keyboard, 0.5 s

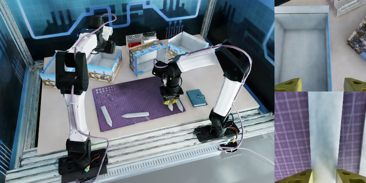R 157 822 696, -1 100 1, 98 1 19, 22. L -160 656 918, 16 74 66, 97 0 -24, 42. Camera 856, 0 73 68, 100 1 0

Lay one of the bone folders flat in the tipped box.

R> r16 w2 e1 x6
